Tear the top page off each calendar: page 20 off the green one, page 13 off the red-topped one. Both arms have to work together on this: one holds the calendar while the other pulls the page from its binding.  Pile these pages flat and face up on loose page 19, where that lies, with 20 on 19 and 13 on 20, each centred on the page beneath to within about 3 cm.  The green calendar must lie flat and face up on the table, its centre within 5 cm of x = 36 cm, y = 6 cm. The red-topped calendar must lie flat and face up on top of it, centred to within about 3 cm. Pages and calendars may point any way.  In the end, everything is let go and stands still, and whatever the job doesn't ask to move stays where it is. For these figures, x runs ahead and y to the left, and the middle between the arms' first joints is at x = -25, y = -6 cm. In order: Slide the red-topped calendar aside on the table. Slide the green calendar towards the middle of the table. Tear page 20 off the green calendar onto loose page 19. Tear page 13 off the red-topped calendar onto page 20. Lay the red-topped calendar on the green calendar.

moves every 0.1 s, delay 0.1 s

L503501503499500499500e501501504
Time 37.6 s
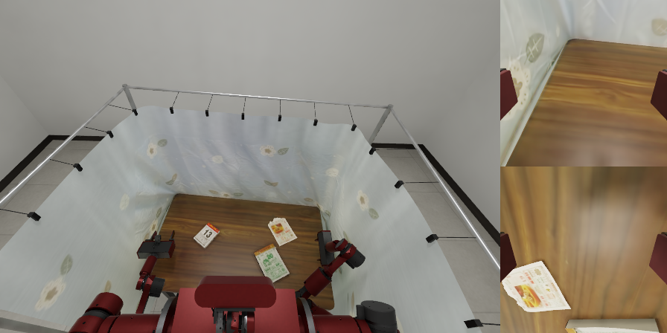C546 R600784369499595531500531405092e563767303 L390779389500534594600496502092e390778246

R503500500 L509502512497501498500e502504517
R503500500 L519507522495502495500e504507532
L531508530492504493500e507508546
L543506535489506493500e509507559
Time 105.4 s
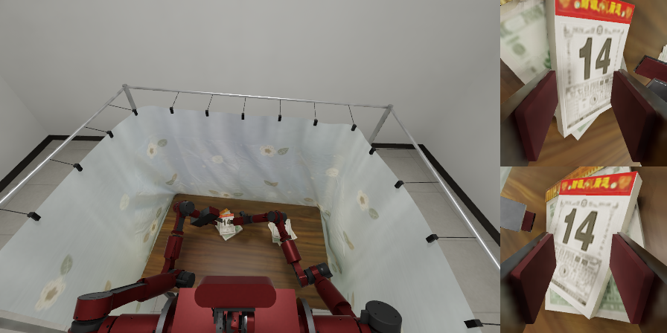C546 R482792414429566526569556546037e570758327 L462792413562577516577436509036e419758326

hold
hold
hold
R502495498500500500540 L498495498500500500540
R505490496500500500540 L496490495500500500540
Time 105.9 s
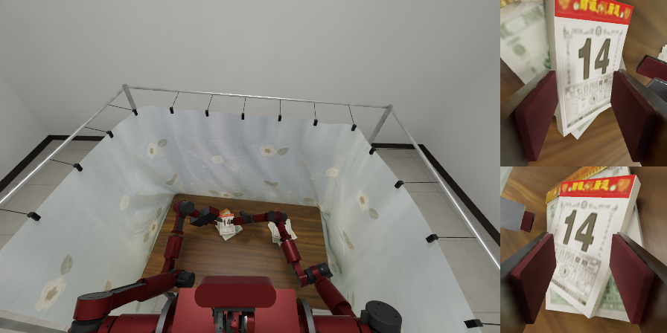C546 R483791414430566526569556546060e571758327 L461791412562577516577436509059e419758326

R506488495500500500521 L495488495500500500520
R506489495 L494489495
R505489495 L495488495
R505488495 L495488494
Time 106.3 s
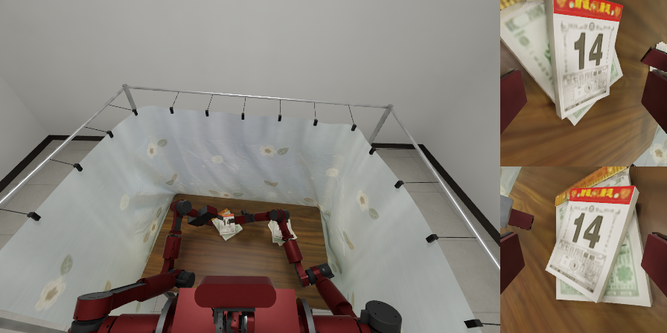C546 R485785413429566526569556546080e573759326 L459785410562577516577436509079e418758326

R506488494 L495488494
R506489495 L495489495
R503494497 L497494498
hold
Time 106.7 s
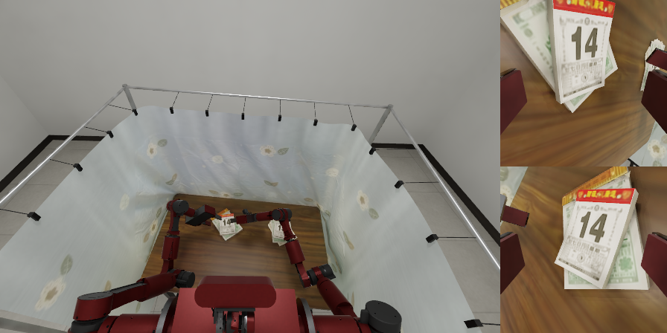C546 R487781411429566526569556546080e574759326 L457782408562577516577436509079e418758326

hold
hold
hold
hold
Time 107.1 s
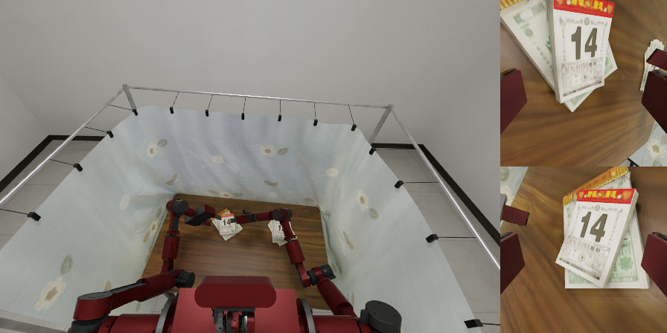C546 R487780411429566526569556546080e574759326 L457781408562577516577436509079e418758326

hold
hold
hold
hold
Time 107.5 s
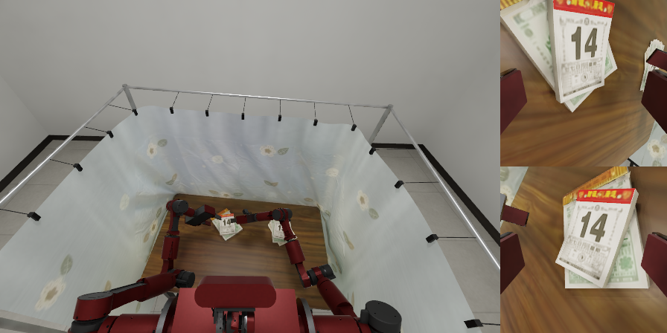C546 R487780411429566526569556546080e574759326 L457781408562577516577436509079e418758326

hold
hold
hold
hold
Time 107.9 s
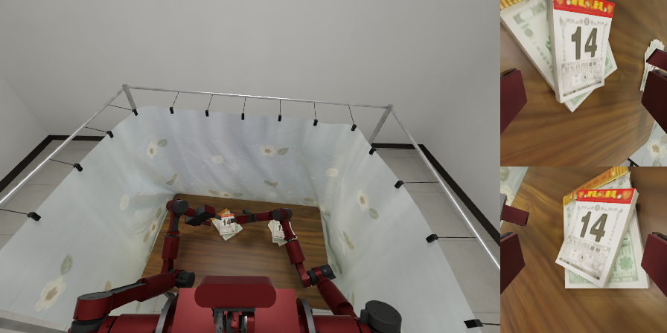C546 R487780411429566526569556546080e574759326 L457781408562577516577436509079e418758326

done
